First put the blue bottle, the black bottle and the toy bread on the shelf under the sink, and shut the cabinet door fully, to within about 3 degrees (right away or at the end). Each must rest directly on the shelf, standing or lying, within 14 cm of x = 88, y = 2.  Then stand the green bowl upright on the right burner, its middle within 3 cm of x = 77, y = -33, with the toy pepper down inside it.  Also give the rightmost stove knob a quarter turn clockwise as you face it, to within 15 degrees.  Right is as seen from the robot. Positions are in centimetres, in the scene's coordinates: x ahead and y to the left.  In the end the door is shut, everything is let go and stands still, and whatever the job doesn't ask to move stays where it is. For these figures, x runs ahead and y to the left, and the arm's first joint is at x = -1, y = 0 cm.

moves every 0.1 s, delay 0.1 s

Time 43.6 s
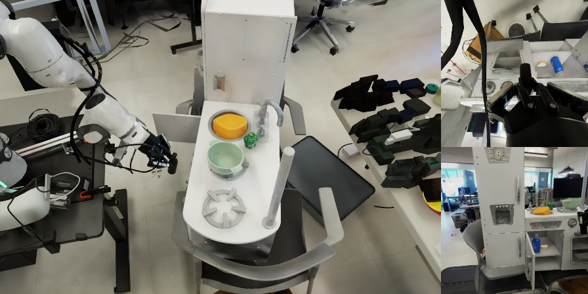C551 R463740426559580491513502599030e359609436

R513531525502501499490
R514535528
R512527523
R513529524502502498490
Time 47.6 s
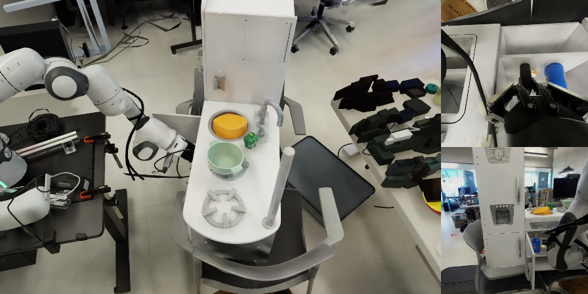C551 R497782454575565490514500599030e377670462

hold
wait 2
R499500501500500501520
R499500501500500501520
R499500501500500501520
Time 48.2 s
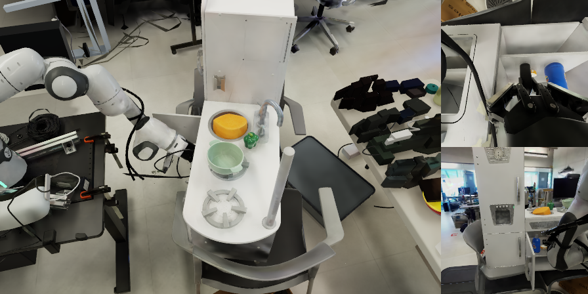C551 R497782454575565490514500599033e377670462

R499500501500500501514
R484496503500500506505
R470492505501500511500
R469491504501500512500
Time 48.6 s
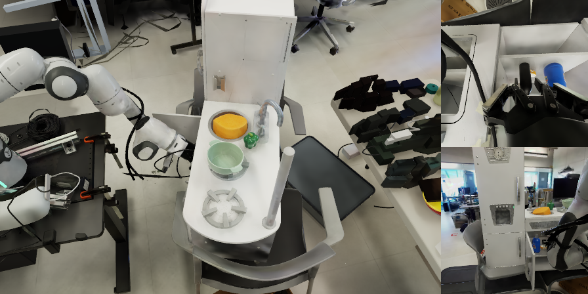C551 R497782454574566490513500599050e377669462

R460484505502501515500
R454479506502502517500
R449478506501502518500
R444467515501503517460
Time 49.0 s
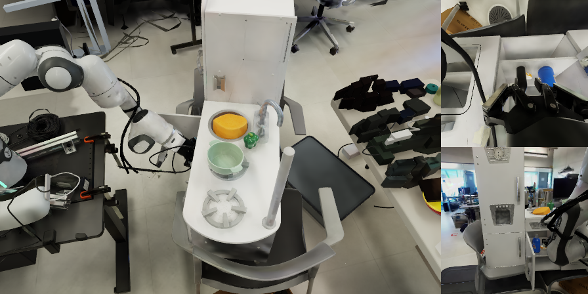C551 R490780457567574491514499599050e375658463

R440458523501505516460
R443448532501508513460
R447441536500511510462
R451438538500513507471
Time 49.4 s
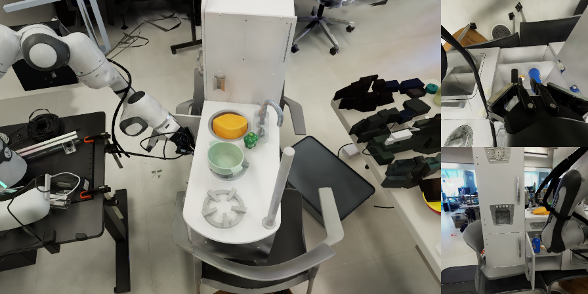C551 R479769466557582491517499599024e367643469

R455438537500514505480
R458439536500515503490
R462440533501515503500
R472457519501512502500
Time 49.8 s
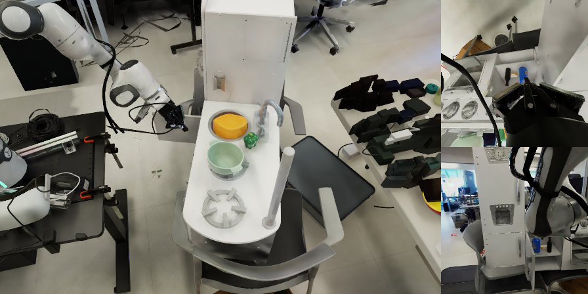C551 R468752481552584485527501596000e347632483

R482473506501509501500
R490488494501506500500
R495495488501505500500
R496496489501504500500
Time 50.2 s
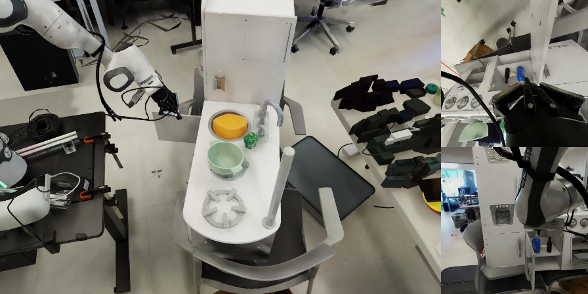C551 R463744486550585482532501595000e337629488

R497495494501503500500
R497495497
R497495501
R496497502
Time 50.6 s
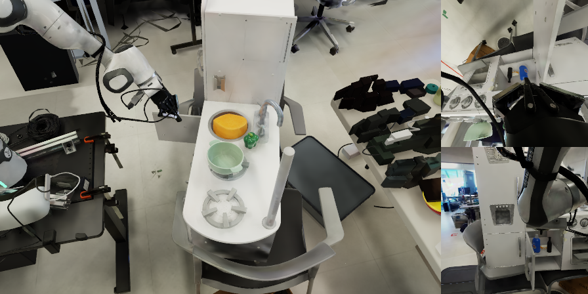C551 R463744483550585481535501594000e336629488

R496498503
R497499501
hold
hold
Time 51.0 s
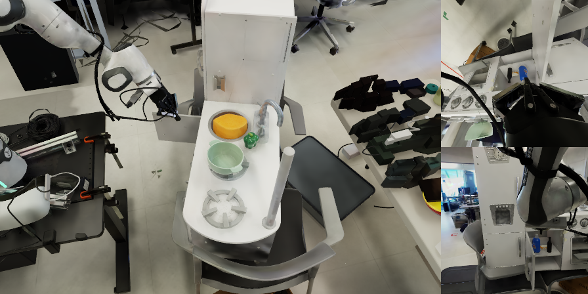C551 R462743484549585481535501594000e335629488

hold
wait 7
R494498512
R487495523
R480492535
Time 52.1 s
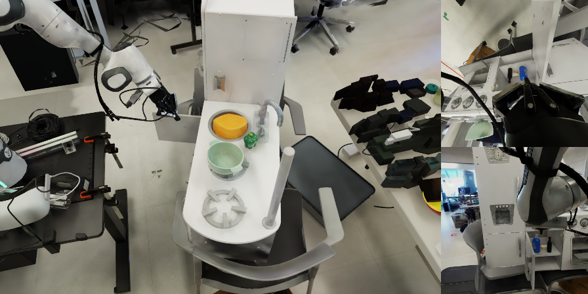C551 R461743484549585481535501594000e334628488

R475490543
R476490540
R484494540
R492497539
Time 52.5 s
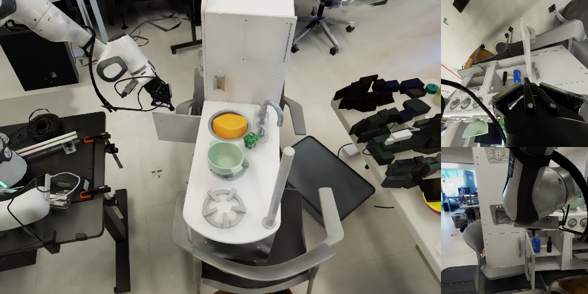C551 R454741497548586483534500594000e327628491

R500500535
R507516526498501497500
R510531517497501497500
R511533508497501497500
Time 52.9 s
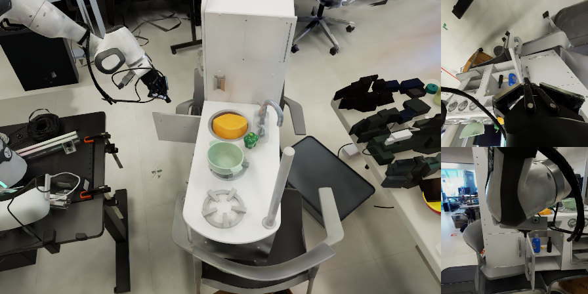C551 R451741507547586484534499594000e323630493

R511543504498501497500
R512547503499501497500
R512541503500500497500
R510530489500499497500
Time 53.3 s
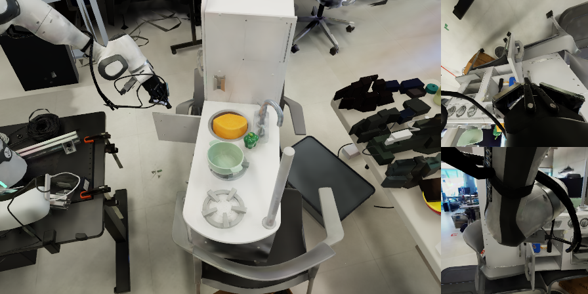C551 R450751507547586481535502594000e324636496

R508518475501498497500
R507509478501498497500
R504505469501496498500
R501502463501495499500
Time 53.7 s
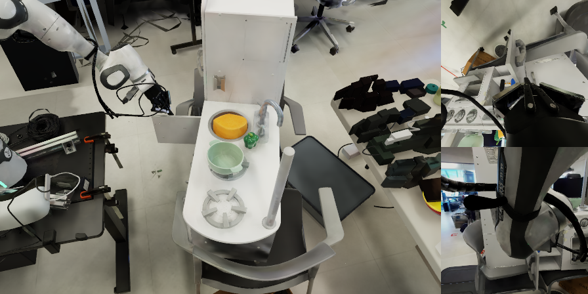C551 R452756501549585480535502594000e328639496

R498501471502496500500
R500500466502495500500
R502499464502494500500
R501499472502494500500
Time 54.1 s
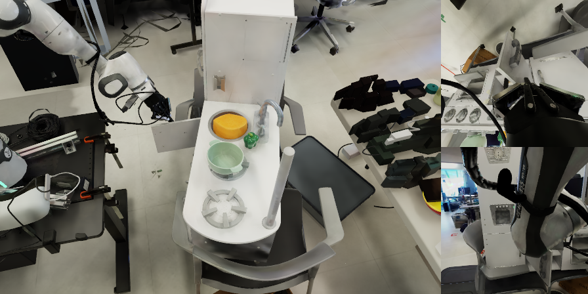C551 R454757491550585482531502595000e334635492

R506499467502494500500
R510499465501494500500
R508499473501494500500
R514499470501494500500
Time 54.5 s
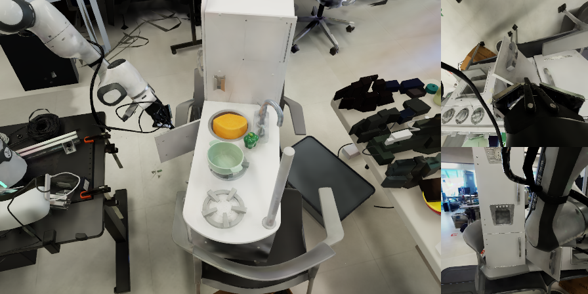C551 R456757481551585485527501596000e342630485

R518499469501493500500
R514499476501494500500
R520499474500494500500
R524499474500493499500
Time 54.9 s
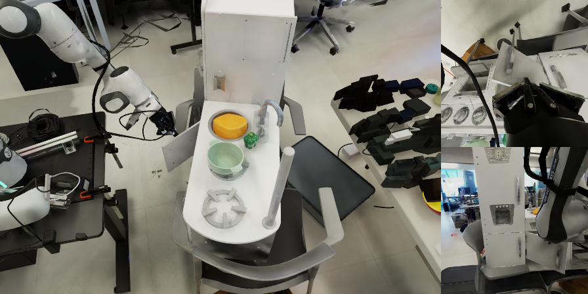C551 R461757472551585487523501597000e351627477

R531500476500493499500
R536501476501493499500
R539501480501493499500
R539501484501493498500
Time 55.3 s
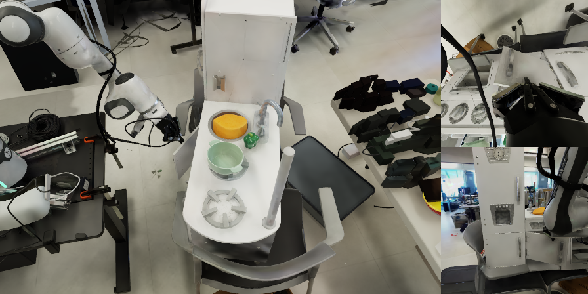C551 R468756464551586490518501598000e358626468

R535502489500494498500
R532504494500495499500
R528506497500496499500
R526510499500496500500
